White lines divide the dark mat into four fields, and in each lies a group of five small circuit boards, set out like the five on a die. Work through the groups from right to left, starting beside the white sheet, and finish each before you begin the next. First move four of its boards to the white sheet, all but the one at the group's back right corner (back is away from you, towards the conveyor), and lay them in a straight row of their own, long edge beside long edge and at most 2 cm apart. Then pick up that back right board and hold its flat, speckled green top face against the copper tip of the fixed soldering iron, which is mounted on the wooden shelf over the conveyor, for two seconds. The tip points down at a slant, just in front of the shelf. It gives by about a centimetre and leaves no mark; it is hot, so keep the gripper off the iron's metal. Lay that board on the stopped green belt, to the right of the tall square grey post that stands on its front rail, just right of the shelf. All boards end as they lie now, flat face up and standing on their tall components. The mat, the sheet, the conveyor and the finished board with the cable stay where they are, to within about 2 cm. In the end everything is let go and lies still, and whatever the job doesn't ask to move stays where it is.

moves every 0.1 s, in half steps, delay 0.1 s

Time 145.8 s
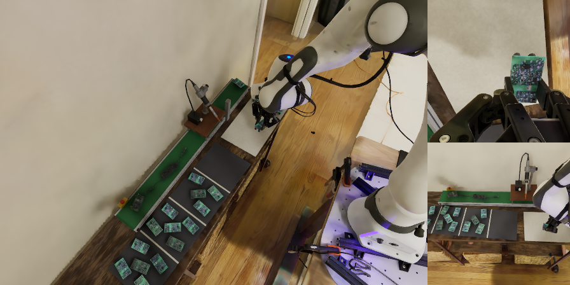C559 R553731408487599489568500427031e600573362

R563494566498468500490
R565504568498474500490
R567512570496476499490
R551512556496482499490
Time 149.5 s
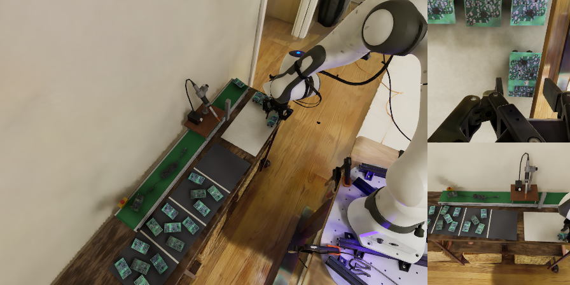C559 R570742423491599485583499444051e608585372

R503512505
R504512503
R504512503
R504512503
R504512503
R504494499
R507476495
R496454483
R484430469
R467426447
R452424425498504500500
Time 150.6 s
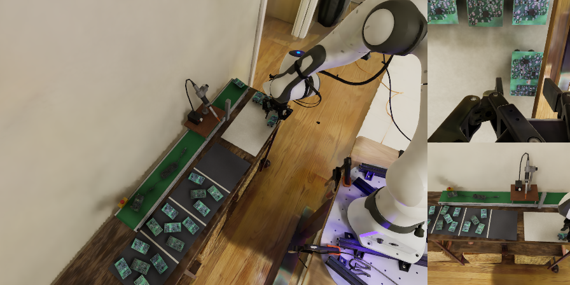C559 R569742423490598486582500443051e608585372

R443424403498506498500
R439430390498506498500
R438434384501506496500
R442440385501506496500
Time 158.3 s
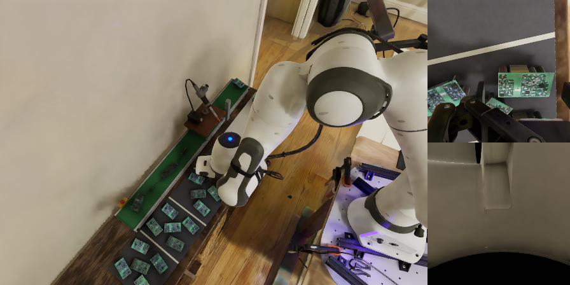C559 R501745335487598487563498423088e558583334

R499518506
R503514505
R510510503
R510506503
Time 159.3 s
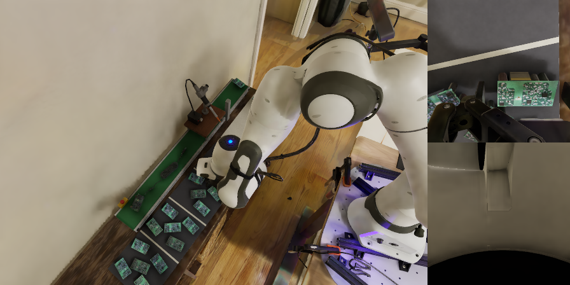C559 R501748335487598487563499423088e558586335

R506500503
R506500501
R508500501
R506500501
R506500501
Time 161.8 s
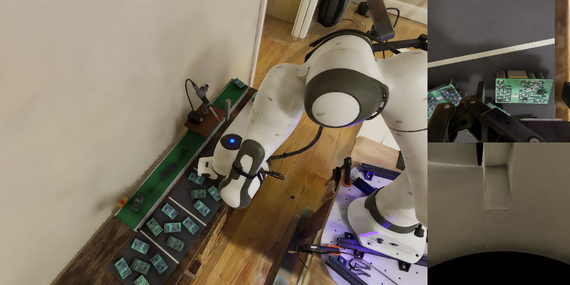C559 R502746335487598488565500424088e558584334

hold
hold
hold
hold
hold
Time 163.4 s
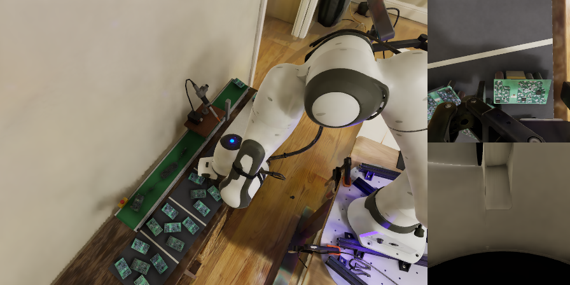C559 R503746335487598488564499423069e558584334

R498502502500500500460
R498502502502500500460
R498502502502500500460
R498502502502500500460
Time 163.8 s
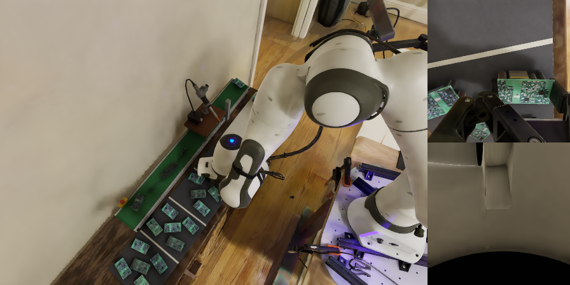C559 R503746335487598488564499423060e558584334

hold
hold
hold
hold
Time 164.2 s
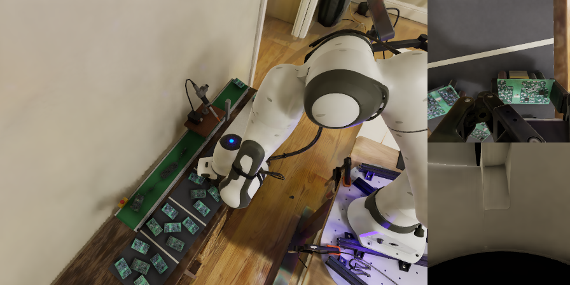C559 R502746335487599488565499424060e558584334

R504480499
R508456497
R513430506
R518406515
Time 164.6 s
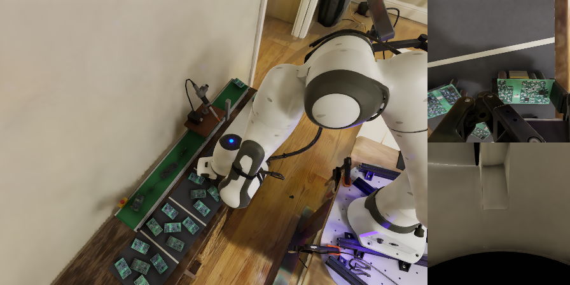C559 R502745335487598489564500424060e559583333

R539410536498508500490
R559422557498516498490
R571440569496520497490
R576460573496526497490
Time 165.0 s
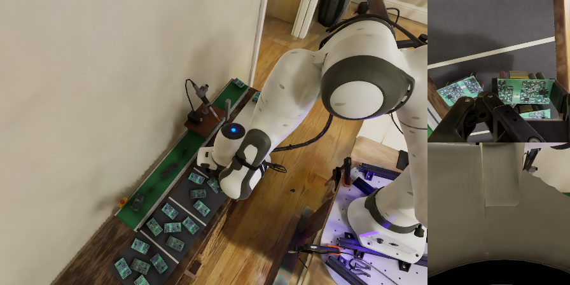C559 R503735342486599491561501421060e563576333

R575472571496532499490
R569478566496534499490
R566480564496534501490
R563480566498536502490
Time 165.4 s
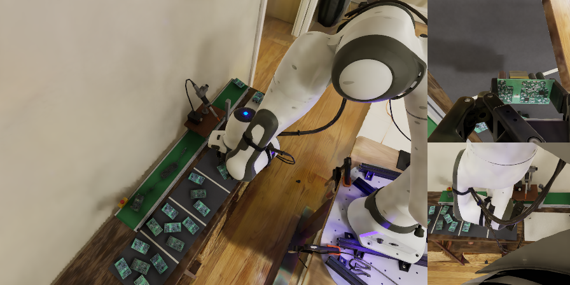C559 R512733355486599492547500412060e569573339

R561480565500536502490
R561478567500536502490
R561478567500536502490
R561478567500536502490
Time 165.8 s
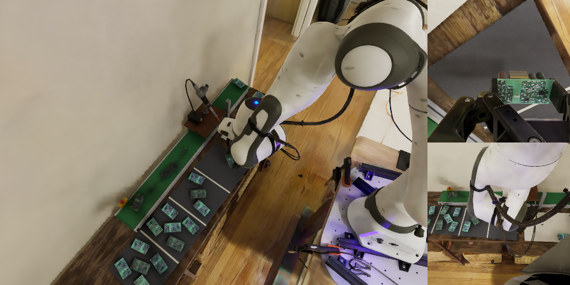C559 R520733367485599494530499405060e574572344

R563478570500536502490
R565478572500536502490
R563480571502536502490
R562480573502536502490
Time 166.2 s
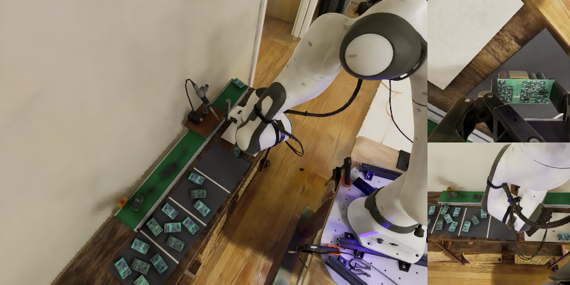C559 R528733379484599497511499401060e579572349

R560482575502536502490
R558482577502536502490
R555482581500536502490
R553484582500536502490
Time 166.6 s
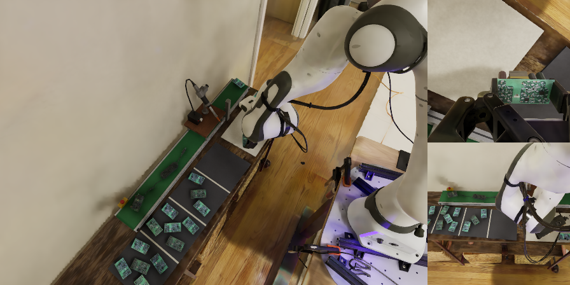C559 R537732390484599501492500400060e583572352

R551486580500536502490
R552488578498536502490
R552492578498536502490
R550494578498536502490
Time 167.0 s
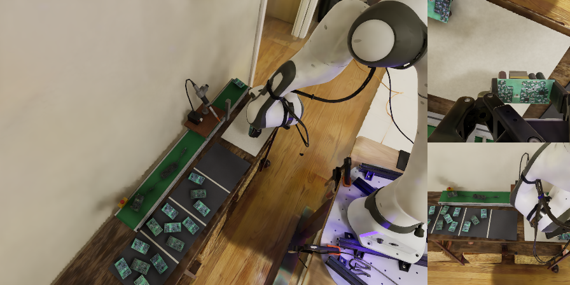C559 R545731403484599505474501404060e587572355

R549498580498536502490
R549502582498536502490
R549506584497536504490
R534510559497526504490
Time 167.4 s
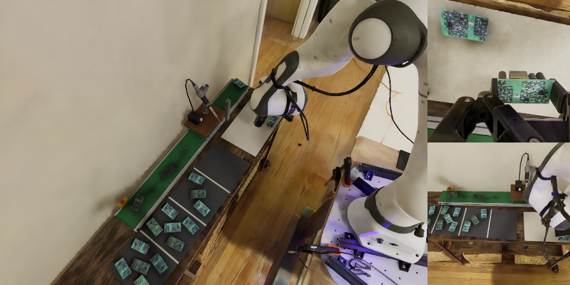C559 R553729417485599509454501411060e589573357

R534518561498520502490
R537526566496516501490
R542528575496516501490
R532526559498510502490
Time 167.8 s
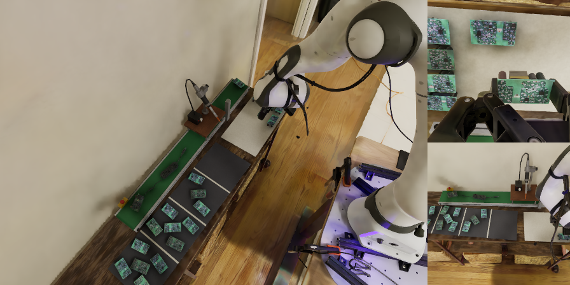C559 R558730424486599510446501416060e590575359

R526540546498506502490
R518552529
R513556520
R508554513
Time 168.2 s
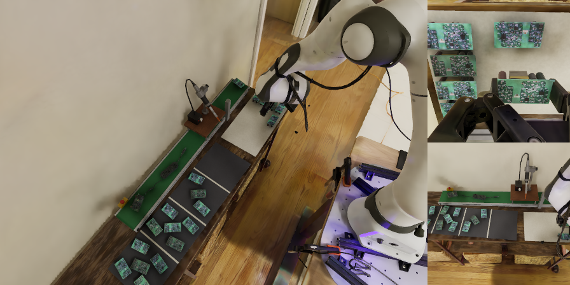C559 R561734431487599510443501418060e591579363

R507548511
R505538511
R505530509
R505526507
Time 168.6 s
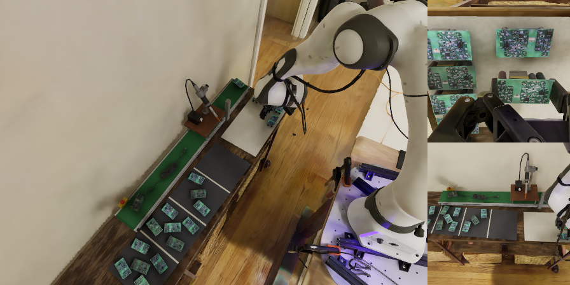C559 R562740431487599509442500418060e590585365

R505520505
R505520505
R505518505
R506518503
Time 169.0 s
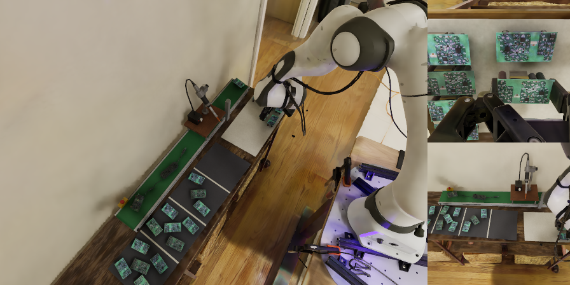C559 R562743431487599509442500419060e590587366

R508518501
R506514501
R506512503
R506508503
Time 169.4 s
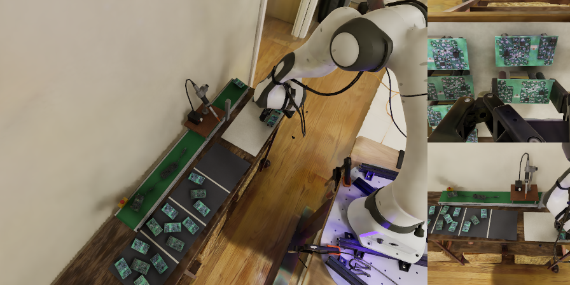C559 R562744431487599509442500419060e590587367

R505506505501496504490
R505506505501496504490
R505506505
R505506505
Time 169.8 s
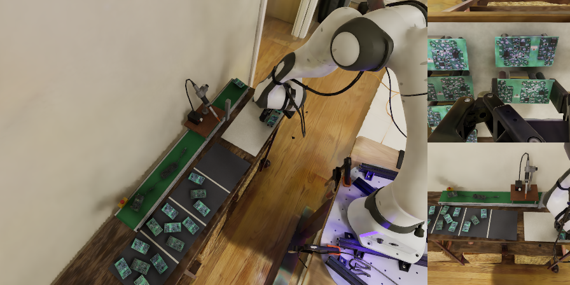C559 R562744431487599509442500418060e591588367

R504504503
hold
hold
R496500499
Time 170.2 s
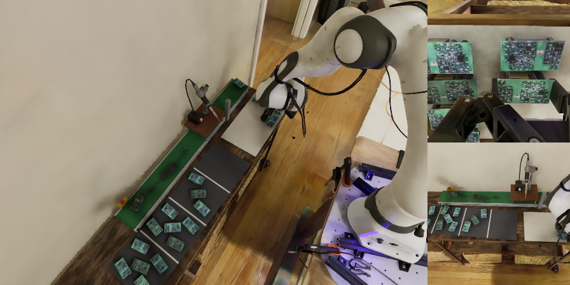C559 R563745431485598509443499418060e593588369

hold
hold
hold
hold
R500500500500500498515
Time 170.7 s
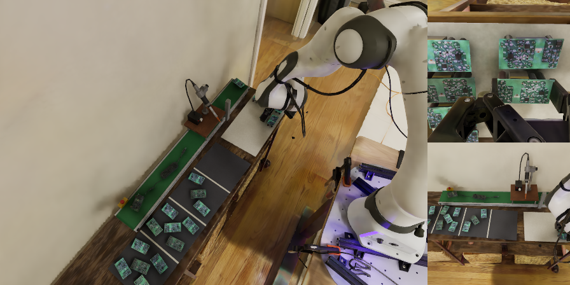C559 R563745431485598509443499418060e593588369

R500500500500500498515
R500500500500500498515
R502500500500500498509
hold
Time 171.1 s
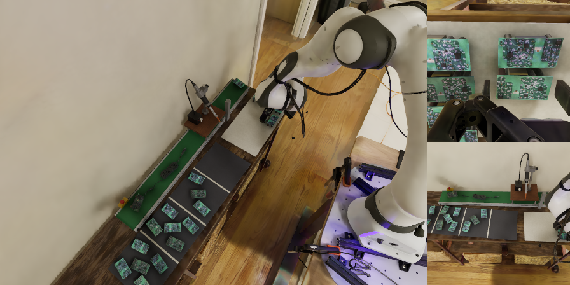C559 R562745431485598509443499418075e593588369

R504502501
hold
hold
hold
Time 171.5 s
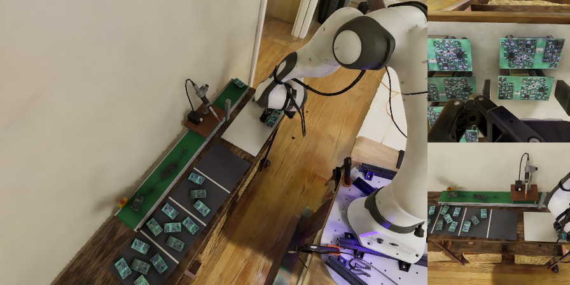C559 R563745431486599510444500417075e592588368

hold
hold
R501482494
R503464490
R493440479
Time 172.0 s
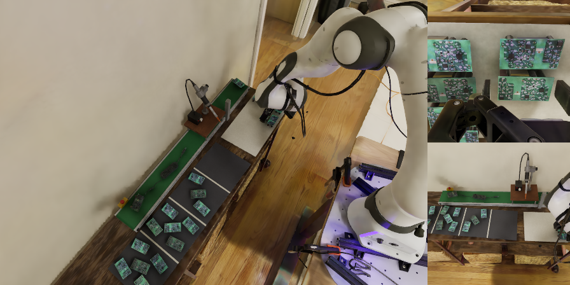C559 R563745431486599510443500418075e592588368

R481418465
R464420438498506500500
R454430415496512499500
R451446402494516499500
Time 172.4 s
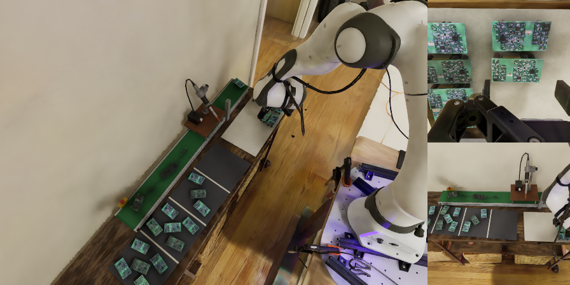C559 R558739430485598511442500419075e590584365

R452462398494520497500
R455472403496522497500
R459476407498522498500
R459478407498524498513
